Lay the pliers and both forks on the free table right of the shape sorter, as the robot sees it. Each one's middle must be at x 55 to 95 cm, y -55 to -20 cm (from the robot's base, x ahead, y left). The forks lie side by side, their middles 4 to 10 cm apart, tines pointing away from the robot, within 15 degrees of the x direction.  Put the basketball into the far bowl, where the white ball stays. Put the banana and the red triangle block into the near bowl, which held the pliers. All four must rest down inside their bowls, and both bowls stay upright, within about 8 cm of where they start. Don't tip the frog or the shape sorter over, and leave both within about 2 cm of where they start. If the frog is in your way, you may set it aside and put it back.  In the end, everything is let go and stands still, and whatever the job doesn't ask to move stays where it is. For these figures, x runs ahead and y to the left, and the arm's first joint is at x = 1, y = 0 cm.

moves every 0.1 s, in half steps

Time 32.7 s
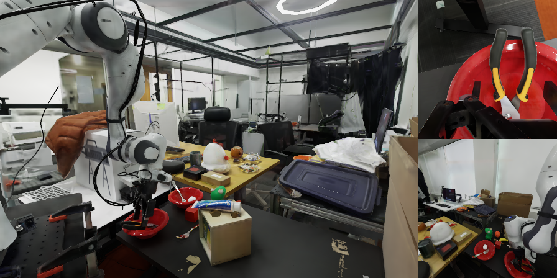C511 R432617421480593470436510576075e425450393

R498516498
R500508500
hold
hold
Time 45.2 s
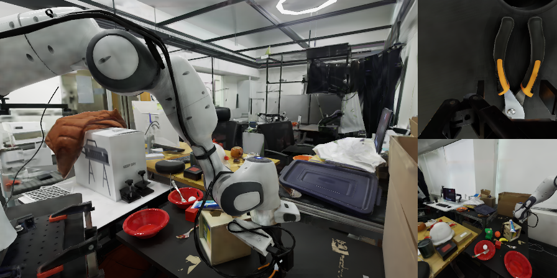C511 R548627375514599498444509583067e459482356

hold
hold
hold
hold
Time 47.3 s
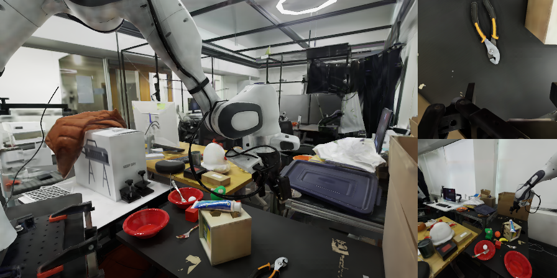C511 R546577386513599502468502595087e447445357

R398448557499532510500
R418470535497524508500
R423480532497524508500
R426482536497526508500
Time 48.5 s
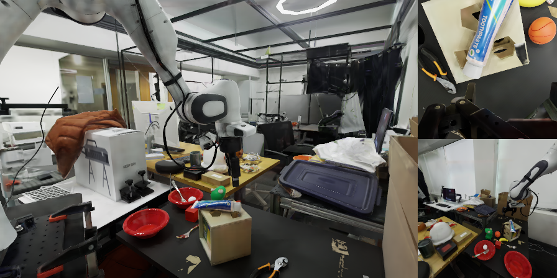C511 R522573416508600504496497600087e434437370

R427486546499530506500
R436484532497524506500
R434484537497524506500
R432484539497526506500
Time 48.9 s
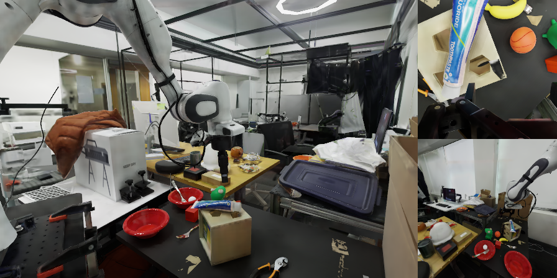C511 R515573425507600504505495600087e431437374

R427484546497530508500
R438484532497526508500
R436484534497526508500
R436484538497528506500
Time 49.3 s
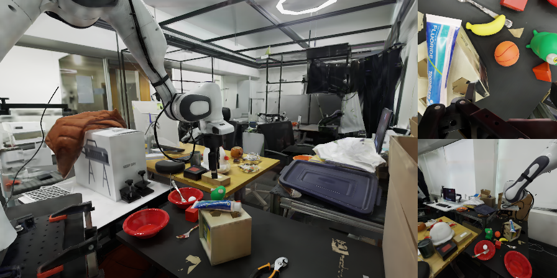C511 R508573434506600505514494599087e428436377

R431484545497530506500
R442484534497524506500
R440484538495524507500
R443484540495526509500
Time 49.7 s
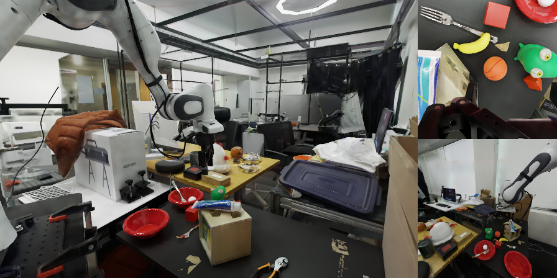C511 R500573444504600505525494597087e425436381

R440484550495530509500
R450486539497526506500
R449490543497526506500
R447494545495526507500
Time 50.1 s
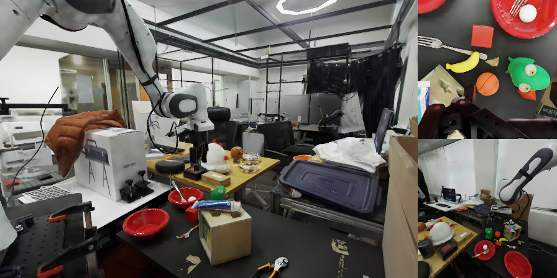C511 R492572453503600506534493594087e421436384

R444494553495528507500
R455496544495524505500
R456500548495524505500
R454502550495526507500
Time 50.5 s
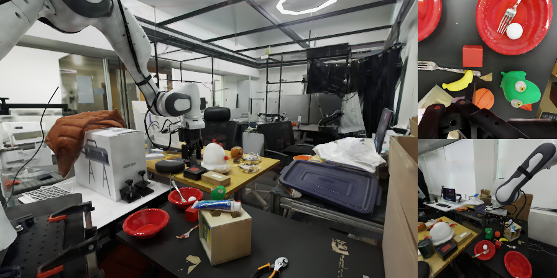C511 R484571463501600507543493590087e418437388

R451502557495528507500
R461502545495524505500
R458502548493524505500
R456502552493526505500
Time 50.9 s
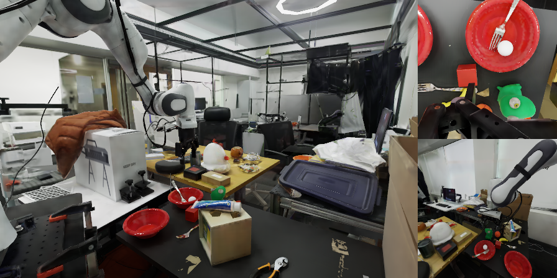C511 R477571472500600507551494586087e415439391

R451502561495528507500
R462502547495524505500
R460504549495524505500
R458506554493526505500
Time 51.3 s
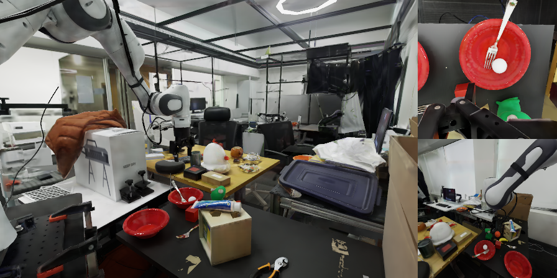C511 R470571482498600508559494581087e412442395

R451506563493528505500
R462506549493522505500
R460518551494522503500
R462528551495524505500
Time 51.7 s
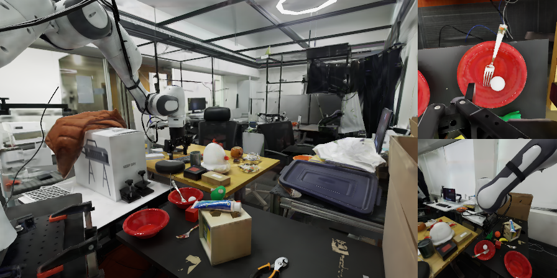C511 R462572491497600509566496575087e410446399

R459536558493526505500
R469530542492522503500
R483548526492522503500
R495568509494522503500
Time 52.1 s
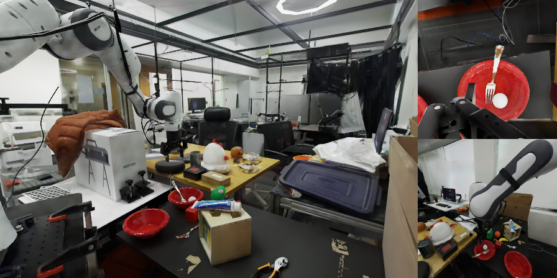C511 R457578498495600508572497570087e408453404

R504578499494522503500
R506574499494520503500
R506564503496518501500
R507552507498514498500
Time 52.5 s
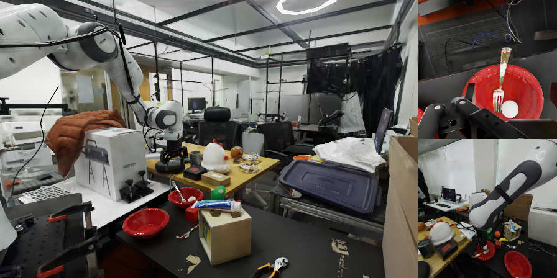C511 R456589497494600507576500565087e409460406

R507540509498512498500
R507532507500512498500
R505526507500510498500
R505522505500510500500
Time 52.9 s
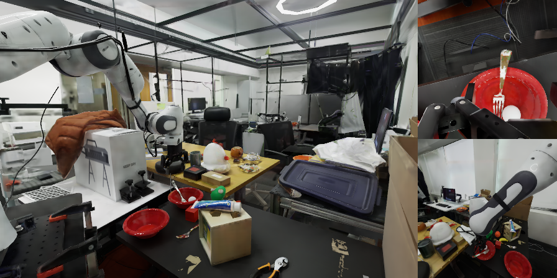C511 R457595498494600507577500564087e410464408

R503520506498510500500
R503520506498510500500
R503520506498510500500
R502516504498508500500
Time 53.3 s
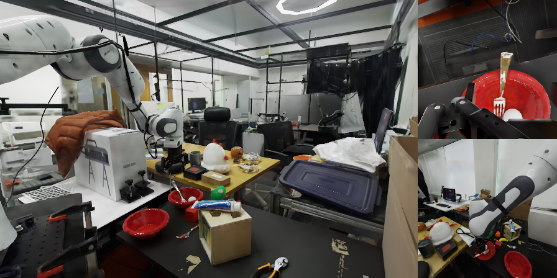C511 R457598498494600507578500563087e410466409

R504510501498508498500
R504504501500508498500
R504500501500508498500
R502500502498508500500
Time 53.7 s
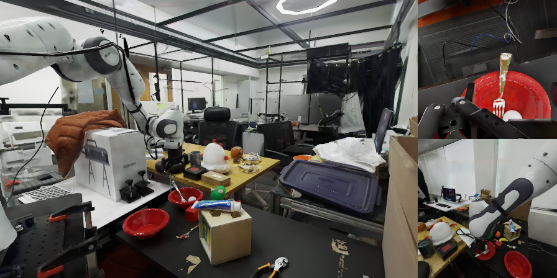C511 R457598499494600507578500562087e410467409

R502500500498508500500
R502500500498506500500
hold
hold
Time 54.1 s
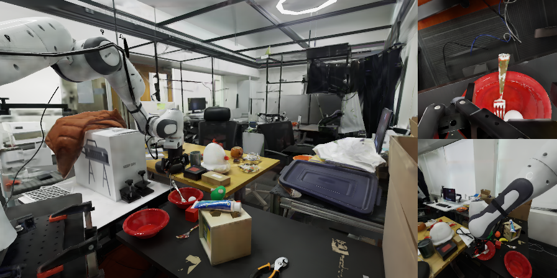C511 R457598499494600507580500560087e410468409

hold
hold
R498500496
R496498499
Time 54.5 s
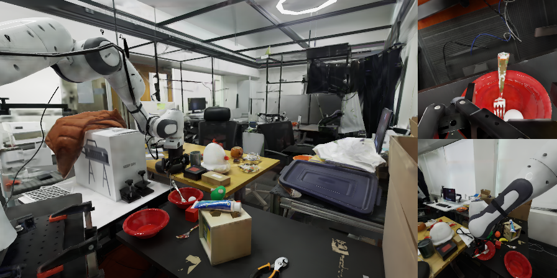C511 R457599499495600507580500560087e410468409

R498498498
hold
hold
hold
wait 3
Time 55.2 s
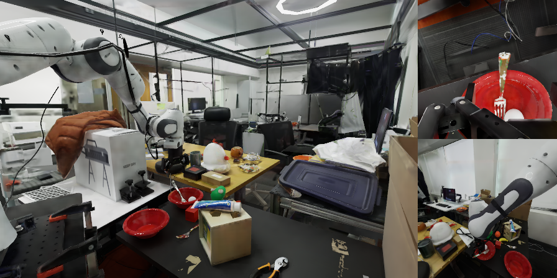C511 R457598499495600506580501560087e410468409

R498522500500498500460
R496544501500496500460
R494558503500496500460
R495566507502496500469
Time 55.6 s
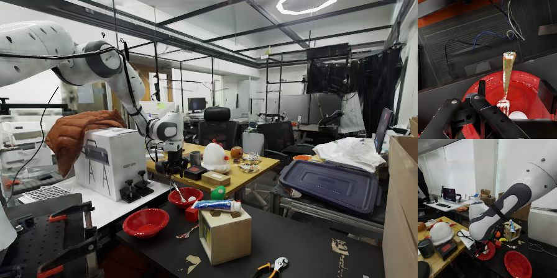C511 R456603497494600505580502560060e410471410

R498560512504496499479
R500550516506498499488
R501538520506498499500
R503530520506498499500
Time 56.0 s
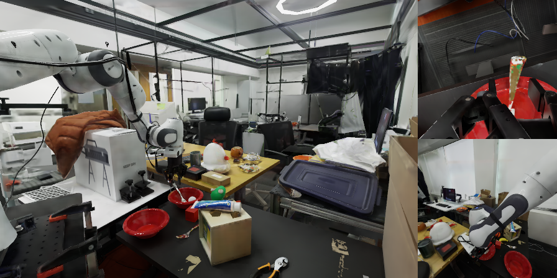C511 R456610497494600503579503561043e410476411

R503520520508498499500
R502512516506498499500
R502506514506498499500
R502504514506498499500
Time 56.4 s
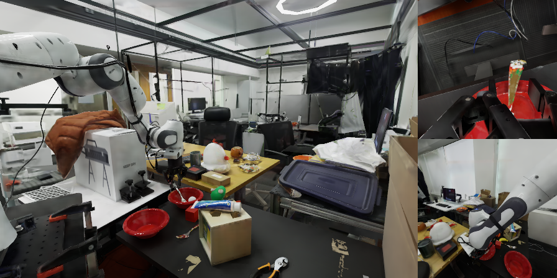C511 R456612498494600504579502561043e410479411

R502504512506498499500
R502504512506498499500
R501504510506498499460
R501504506504498499460
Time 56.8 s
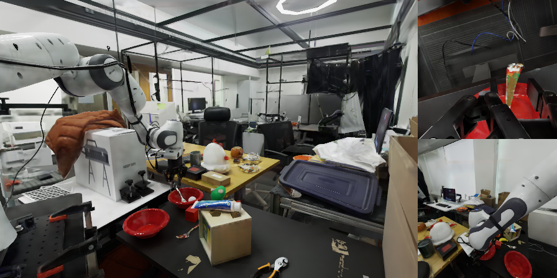C511 R456612499495600505579501561035e410479411

R502502504502500500460
R502500500502500500469
R502498500502500500479
R502498500500498500487
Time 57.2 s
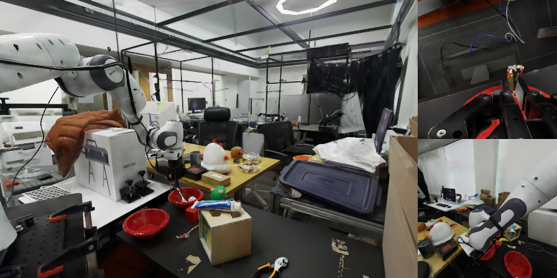C511 R456612499495600507579500561013e411479411

R500500498500498500487
R498500498500500500487
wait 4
R496488499
R494476499
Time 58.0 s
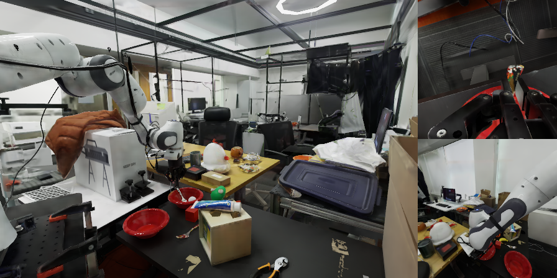C511 R456612500495600507579500561013e411479411

R488456502
R482438502
R476416501
R469404498
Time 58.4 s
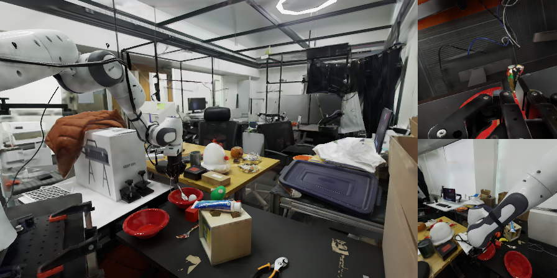C511 R455606503495599509579498562013e410476411

R472422489494502501490
R479448480492502501490
R487472473490504501490
R492486471490504501490
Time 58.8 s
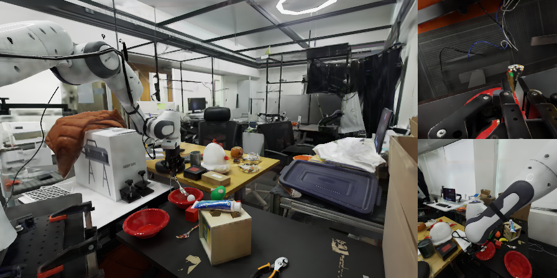C511 R453599504495599510578498563013e408470410

R495490474490504501490
R495488476492504501490
R498486482494502499490
R500486488
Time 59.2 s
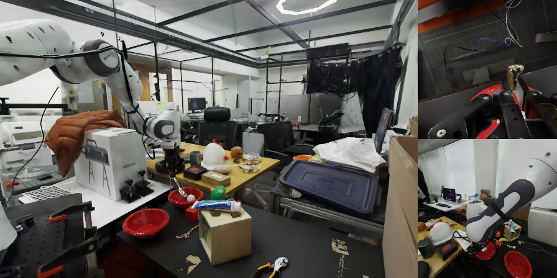C511 R452599502494600508579500562013e408469410

R499490492
R499496496
hold
R502504500
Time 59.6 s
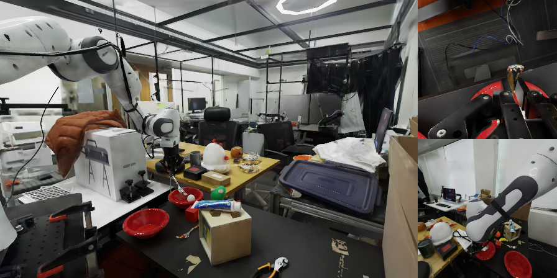C511 R452597501495600506579500561013e407467410

R502504502
R502504504
R502502504
R503502506
R503502506
R503502506
R503502506
R503502506
R503502506
R503502506
R502502504
R502504504
R502504504
R502504502
R517486478502496498490
R532468452501490496490
